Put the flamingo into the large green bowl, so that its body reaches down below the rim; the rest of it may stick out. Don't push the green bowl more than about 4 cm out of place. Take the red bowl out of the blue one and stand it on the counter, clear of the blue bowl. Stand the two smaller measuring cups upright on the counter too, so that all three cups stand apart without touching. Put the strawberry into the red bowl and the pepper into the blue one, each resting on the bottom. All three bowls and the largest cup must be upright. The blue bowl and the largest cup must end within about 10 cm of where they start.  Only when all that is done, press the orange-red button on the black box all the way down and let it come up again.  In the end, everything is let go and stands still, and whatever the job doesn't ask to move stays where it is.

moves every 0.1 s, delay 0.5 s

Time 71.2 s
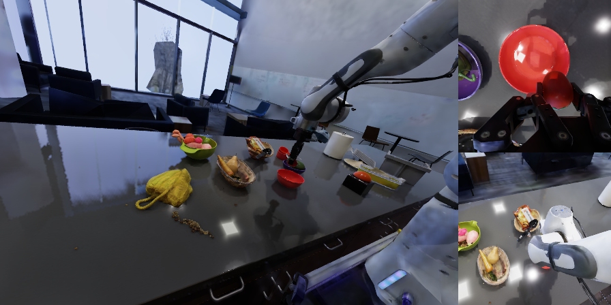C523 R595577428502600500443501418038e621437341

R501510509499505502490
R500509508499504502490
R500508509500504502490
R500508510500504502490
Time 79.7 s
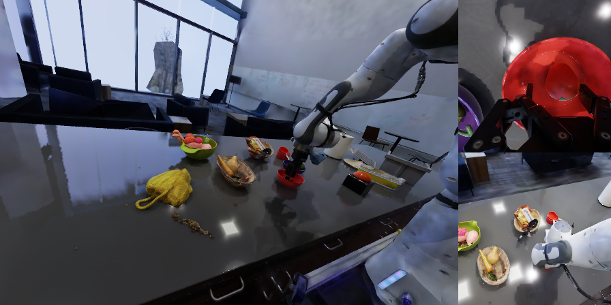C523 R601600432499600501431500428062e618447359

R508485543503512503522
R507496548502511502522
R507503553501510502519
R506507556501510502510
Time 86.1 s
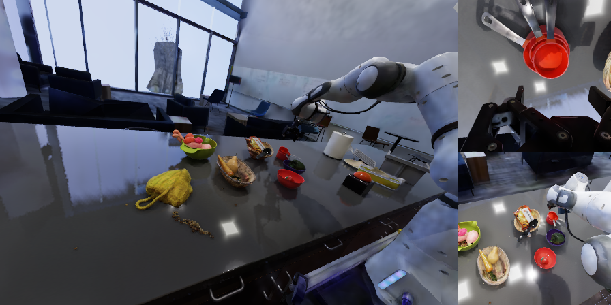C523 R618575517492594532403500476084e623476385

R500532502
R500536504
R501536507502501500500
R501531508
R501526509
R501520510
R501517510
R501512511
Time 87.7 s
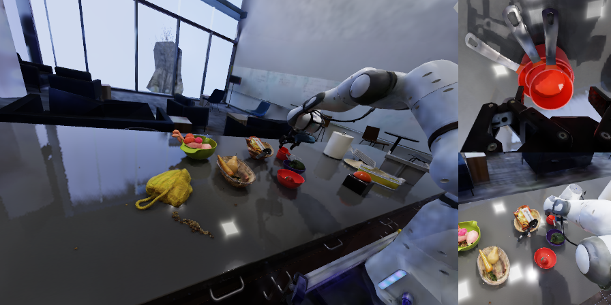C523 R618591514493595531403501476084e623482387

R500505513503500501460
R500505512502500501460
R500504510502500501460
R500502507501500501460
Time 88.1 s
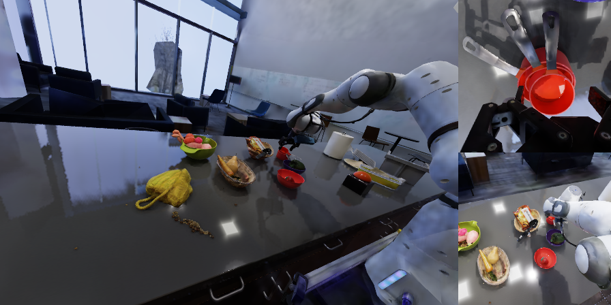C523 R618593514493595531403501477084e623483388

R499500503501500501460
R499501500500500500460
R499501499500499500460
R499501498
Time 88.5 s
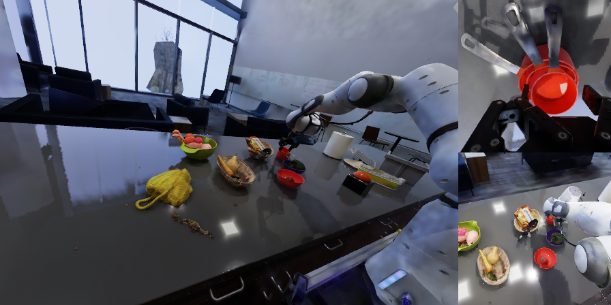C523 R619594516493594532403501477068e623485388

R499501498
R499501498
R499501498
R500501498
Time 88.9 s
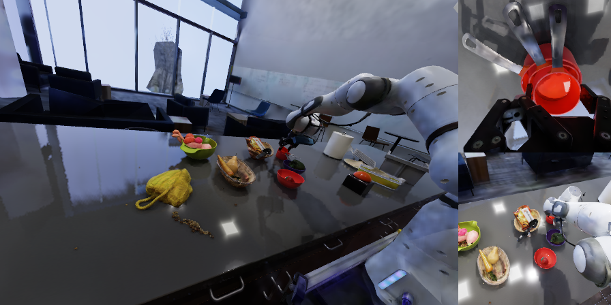C523 R619594518493594533403500478063e623486389

R500501498
R500500498
R500500498
R500500498
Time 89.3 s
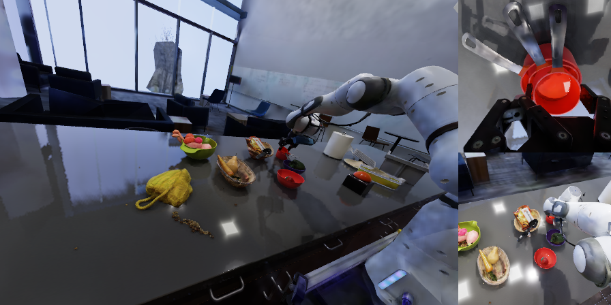C523 R618594518492594533403500477063e623486389

R500500498
R500500498
R500500498
R500500498
R500500498
R500488498
R500476498
R505460494496500500490
R511446489491500500490
R523452479488500500490
R535462473487501499490
R543477469488501499490
R547490465488500499490
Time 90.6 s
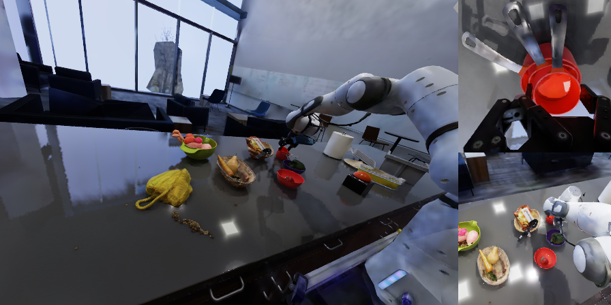C523 R618592518492594534403500477063e624485389

R547495463488500499490
R545495462489500499490
R543492462489500499490
R542490462489499499490
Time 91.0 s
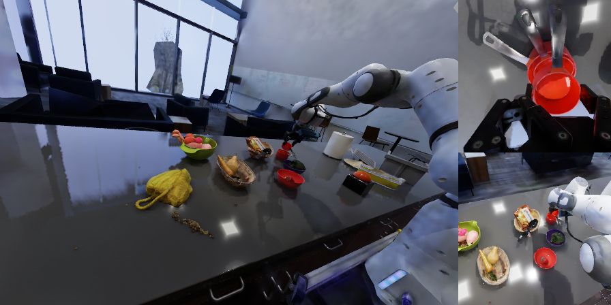C523 R623583515491596526403497477063e625480387

R542490461488499499490
R542491462488499499490
R540499464489500499490
R537508467490500499490
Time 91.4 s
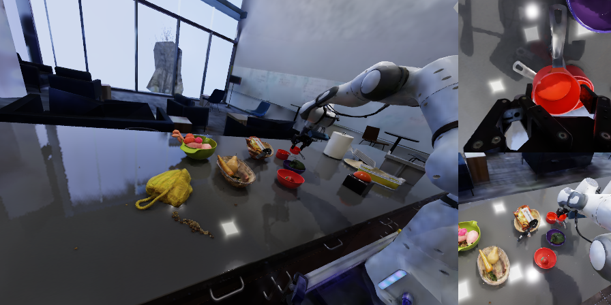C523 R636585506491598518403495478063e630477385

R528517474492500498490
R520521480494499498490
R513521488496499498490
R509519494497499498490
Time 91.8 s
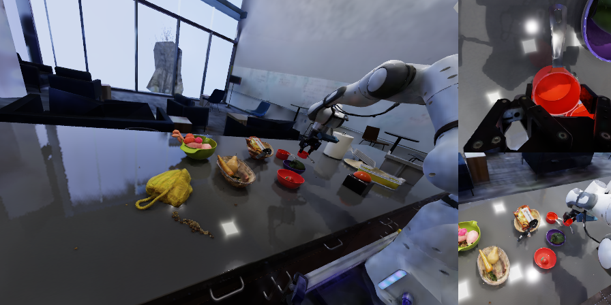C523 R647586498491599509403493478063e634474384

R509515499
R508512503
R508508505
R508504506
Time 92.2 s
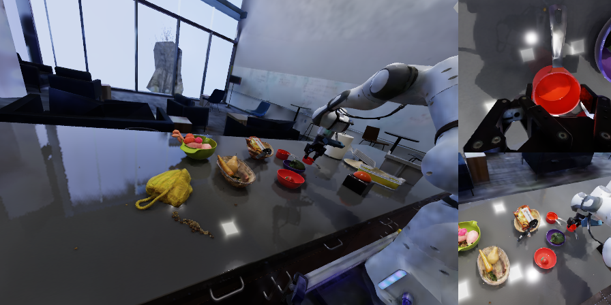C523 R653592490490599502403491478063e637475384

R507503507
R507502507
R506503508
R507504508
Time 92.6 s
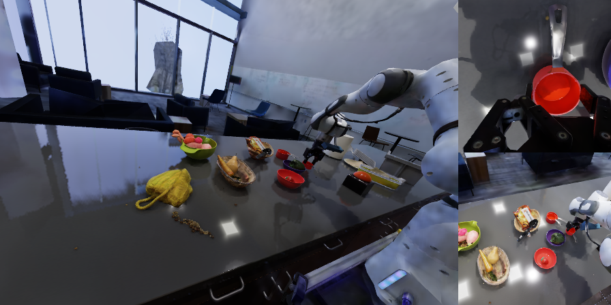C523 R654599488490600500403491478063e637477386

R507503508
R507503508
R507503508
R507503508501500499516
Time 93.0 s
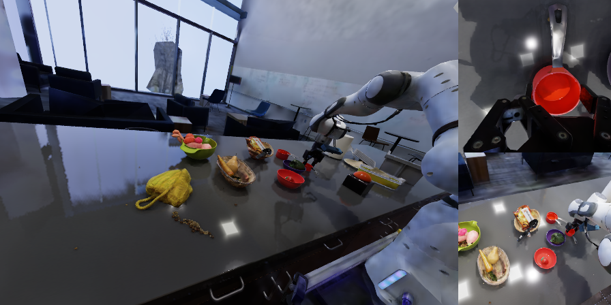C523 R654602487491600500403491478063e637479386

R506503507501500499516
R505502504500500499516
R504501503500500499511
R503497503
R501494503
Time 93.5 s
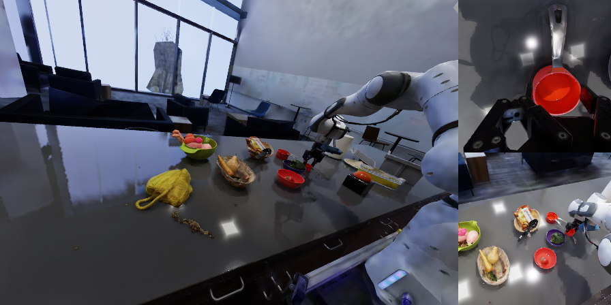C523 R654602488491600500403491478063e637479386

R500493502
R499495499
R499497497
R499498496
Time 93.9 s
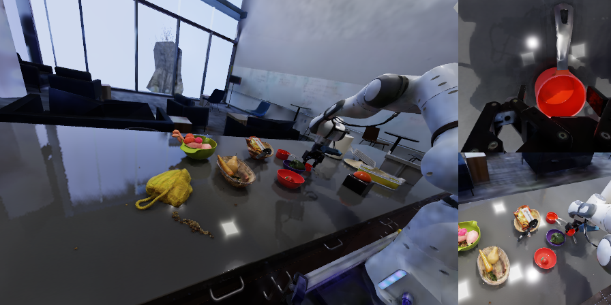C523 R655604489491600500403492478079e638481387

R499498496
R499498496
R499498496
R499498496
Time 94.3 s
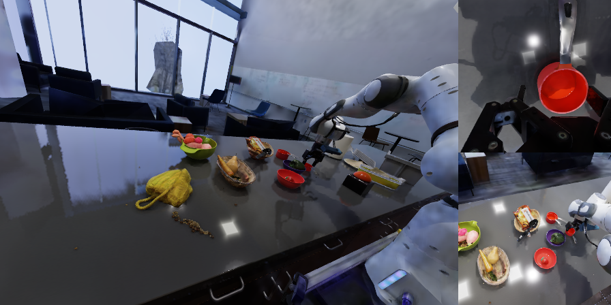C523 R656603490492600502403492477080e638481387

R499498496
R499498496
R499498497
R500498497
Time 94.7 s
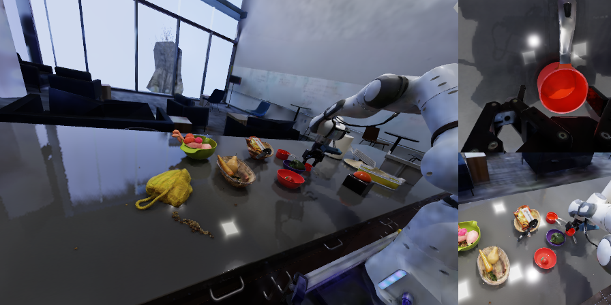C523 R656603490492600502403493478080e638481387

R500499497
R500500498
R500500498
hold
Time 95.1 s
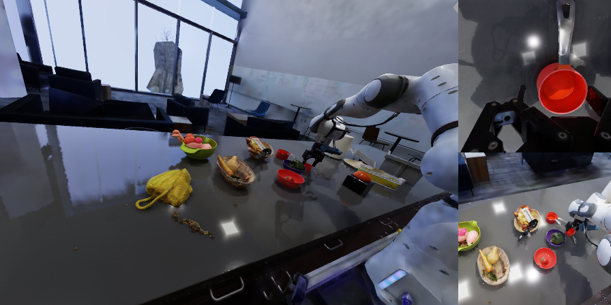C523 R656603490492600501403492478080e638481387

hold
hold
R500489501
R500478501501499500500
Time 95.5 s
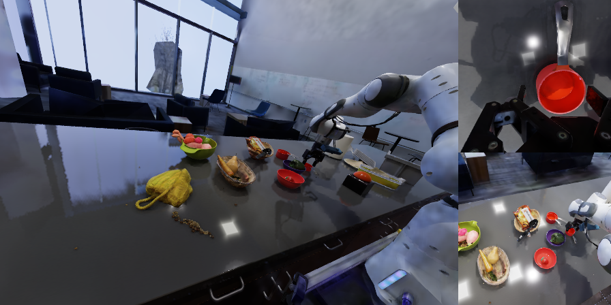C523 R656602490492600501403492478080e638481387

R495463503502492499500
R490453504502484498500
R479455508503479498460
R470462511503477498460
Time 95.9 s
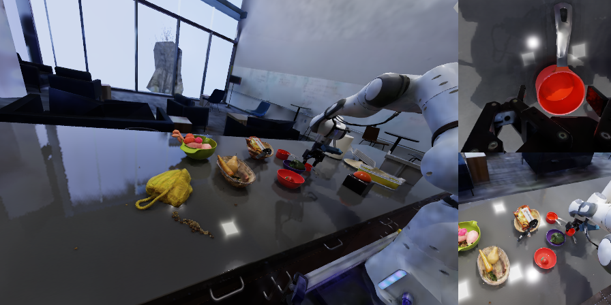C523 R656602489492600500403492478080e638480387

R463476514503478498460
R462487516502479498466
R472496514501485498476
R477498516501486499485
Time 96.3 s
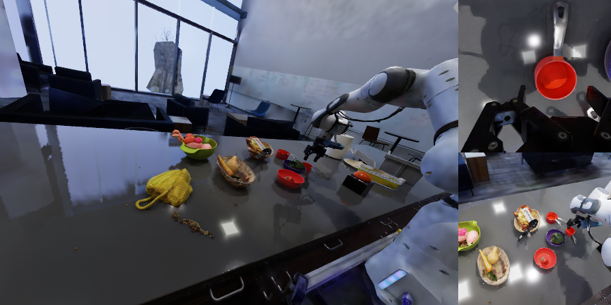C523 R654593491493600502404494471078e638476385

R481499518502488499495
R482499519502488499500
R485501519502490499500
R486503518501491499500
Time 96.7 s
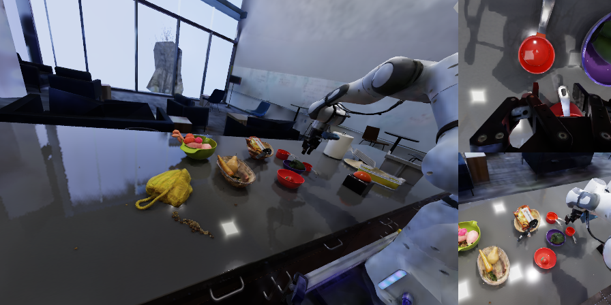C523 R644583494494600503412497453043e635472383

R488504518501492499500
R489505518501492499500
R490506517501493499500
R490506517501493499500
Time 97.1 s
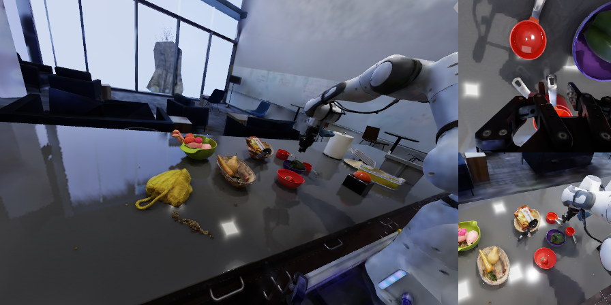C523 R638581496495600504417498444033e633472383

R490506517501493500500
R491505516501494500500
R493506515501495500500
R496506514501496500500
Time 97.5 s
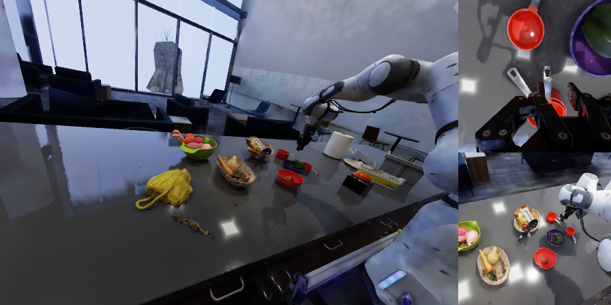C523 R634580498495600504420499440033e632473383

R497507512501497499500
R498507512501497499500
R498507511501497500500
R498507512
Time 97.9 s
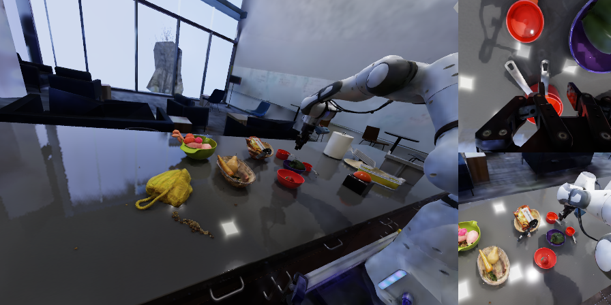C523 R632580499495600504422499437033e631474384

R498506511
R499502511
R499498509
R499495506
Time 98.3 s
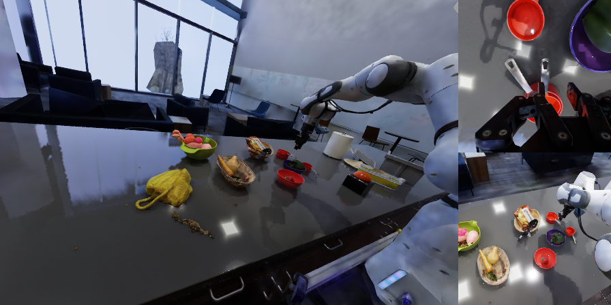C523 R632580499496600505423500436033e631474384

R500495502
R500497500
R500499498
R500500497
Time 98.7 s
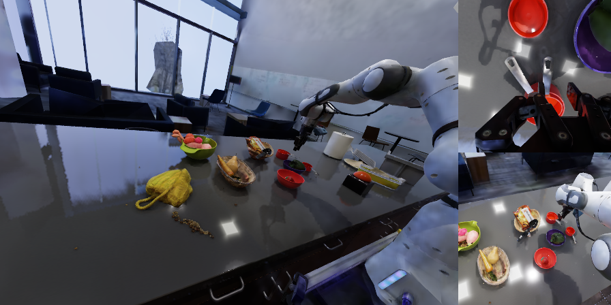C523 R631583501496600505424500434033e631477386

R499500497
R499500497
R500500497
R500500497
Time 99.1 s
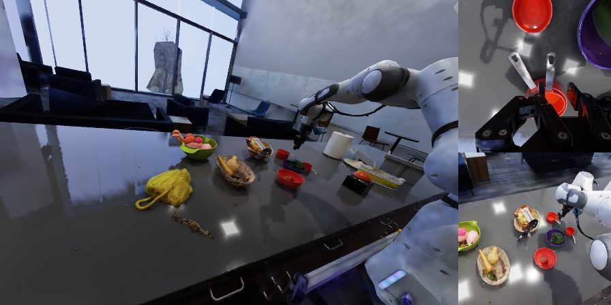C523 R631581503496600506425500434033e630478386

R500500497
R500500497
R500500497
R500499498
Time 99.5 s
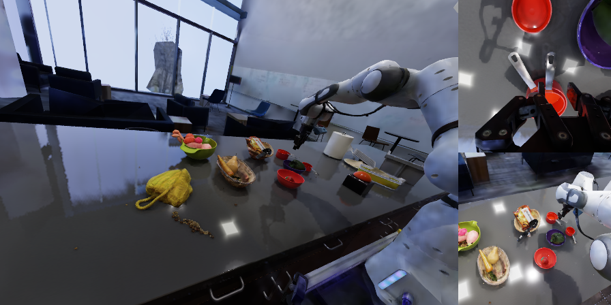C523 R631581503495600505425500434033e630478386

hold
R500498499
R500498499
R500508501500501500500
R499518503500503500500
R499527504500503500500
R499532506501503499500
R499532509502503499500
R499529511502503499500
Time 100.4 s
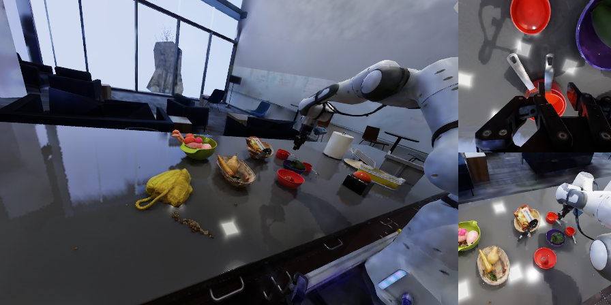C523 R631582502495600505425500434033e630478386

R500524511502503499500
R500520512503503499500
R500517513503503499500
R500516513503503500500
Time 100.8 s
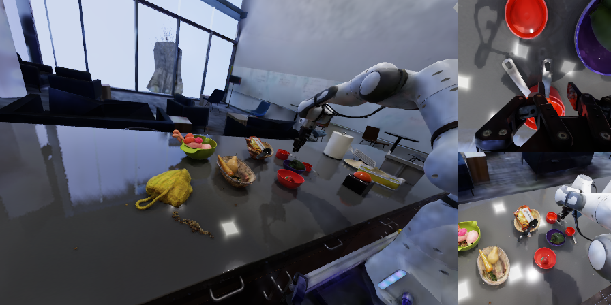C523 R631587501495600503424498435033e630479387

R500516513503503500500
R500517513503503500500
R500515513503503500500
R500512513503503499500
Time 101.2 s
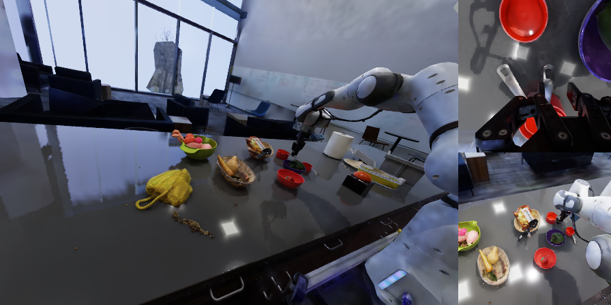C523 R631592500495600503424498435033e630482388

R500510513503503499500
R500508513503502499500
R500508513503502499500
R500508513503502500467
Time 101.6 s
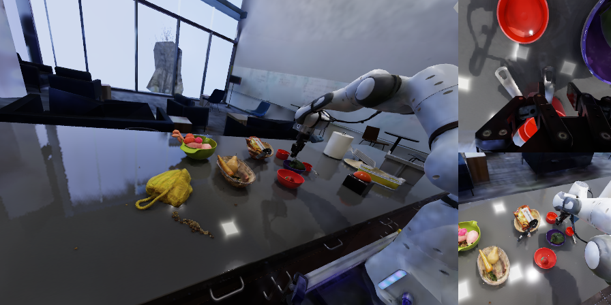C523 R631595500495600503424498435033e630483388

R500507512502502500467
R500506509501502500470
R500503506501501500479
R500502503500500500482
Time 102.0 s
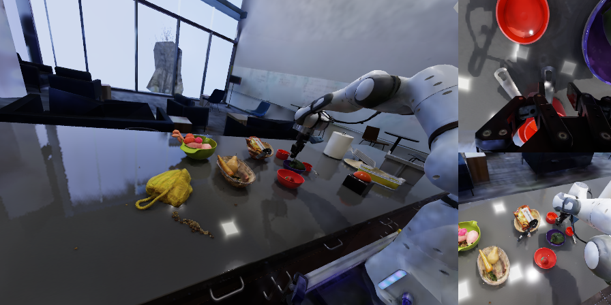C523 R631596500495600503424499435033e630484389

R500502500500500500482
R500502499499500500482
R500502497
R500502497
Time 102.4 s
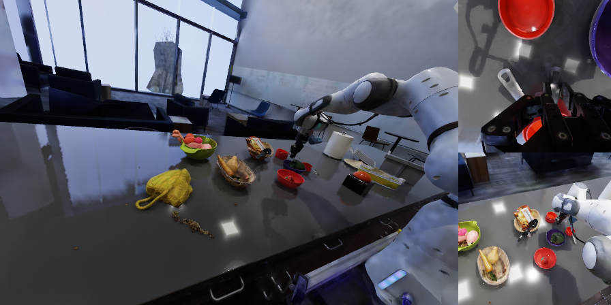C523 R631597503496600505422500437018e630486389

R500501497
R500501497
R500501497
R500501497
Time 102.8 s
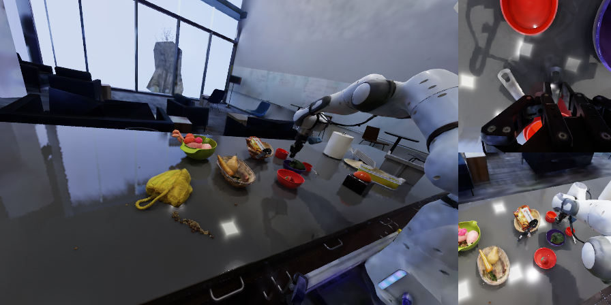C523 R631597504496600506422500437018e630487390

R500501496
R500501496
R500501497
R500501497
R500501497
R500501497
R500489497
R500477497
R502459495500504500490
R505441494501508500490
R516441486501514500490
R527448476501518501490
R536465466501519501490
R540480460501518502490
R541488460502518502490
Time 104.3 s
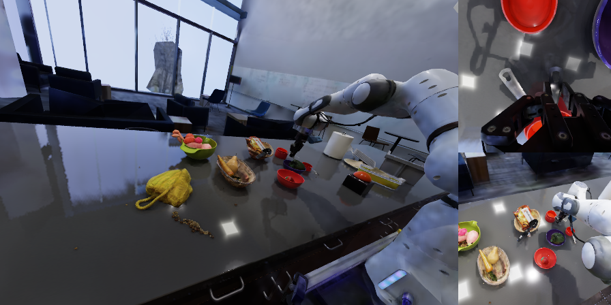C523 R631595505496600507421501439018e630486389

R540491460503517503490
R539491461504517503490
R538489461504517503490
R538488461504518502490
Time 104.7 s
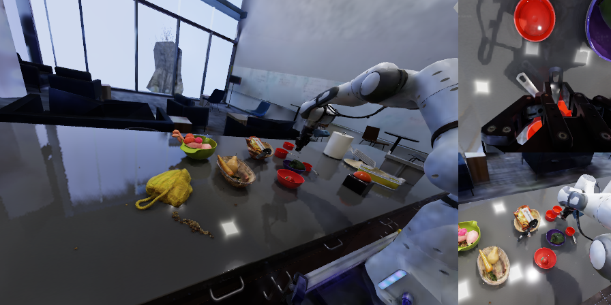C523 R640583503498600510411503454018e632477386

R537487461504518502490
R536487462504518503490
R536488462504517503490
R537489463505517503490
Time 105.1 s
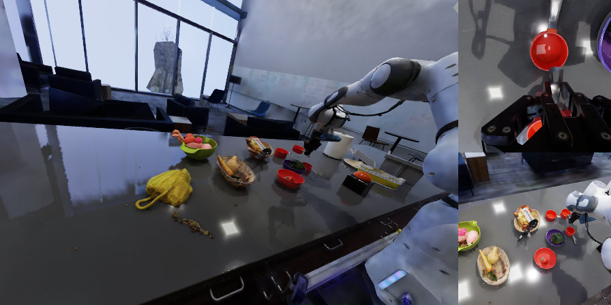C523 R651585496499599512405503468018e634471382

R537491463505518502490
R534498465505518502490
R531505466504517502490
R521514472503512502490
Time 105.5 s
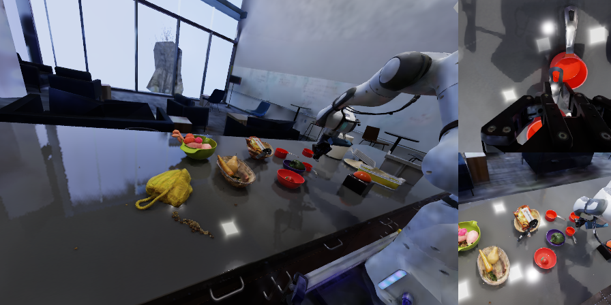C523 R664586489500599514401503485018e637466379

R513518478503507502490
R506517485503504501490
R502517490503502501490
R500514494
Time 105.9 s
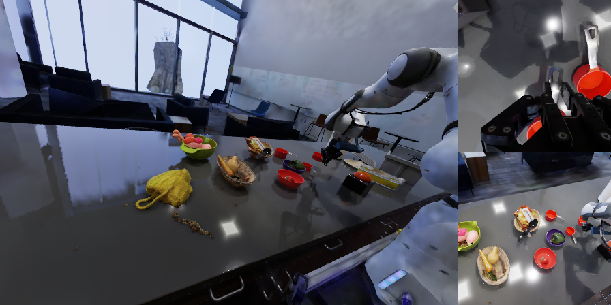C523 R676588482502599517400502502018e640464377

R499510495
R500506496
R501502497
R501500497
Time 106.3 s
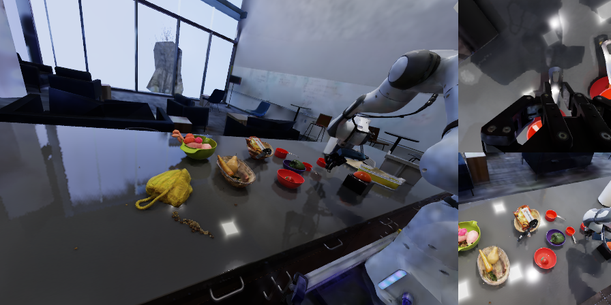C523 R680595477503598517401501510018e642465377

R502500498
R502501498
R502502499
R502500499
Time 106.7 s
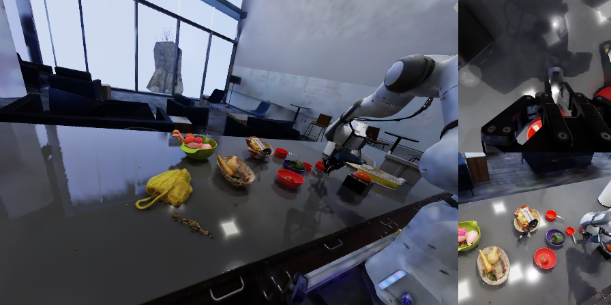C523 R680600476503598517401501511018e642467379

R501499498
R501499498502498501516
R501499498502498501516
R501499498502498501516
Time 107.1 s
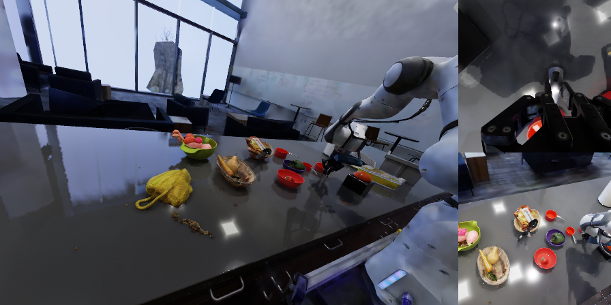C523 R680602476503598518401501511018e642468380

R501498498502499501508
R502495498
R501495498
R500495497
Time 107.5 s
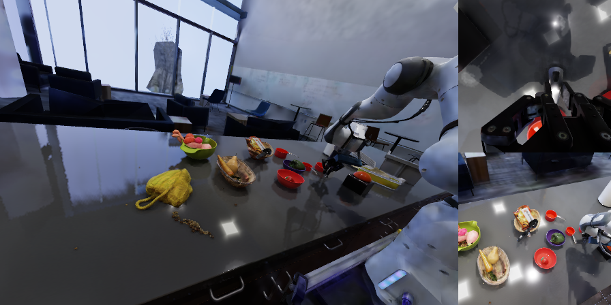C523 R680603476503598518401501511021e643469380

R498495497
R498495497
R498496496
R498496496
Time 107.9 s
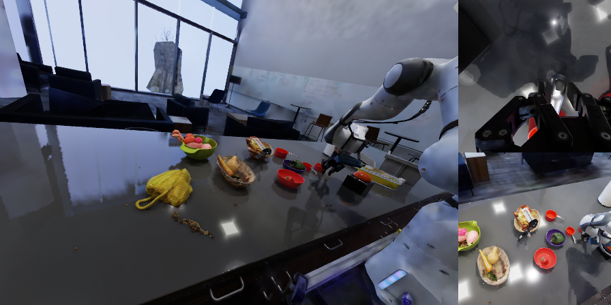C523 R681604476502598519401500511033e643469380

R499497497
R499499498
hold
hold
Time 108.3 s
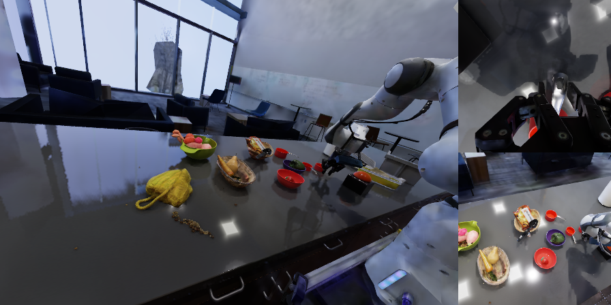C523 R681603476502598520401500510033e644469380

hold
hold
hold
R500490501
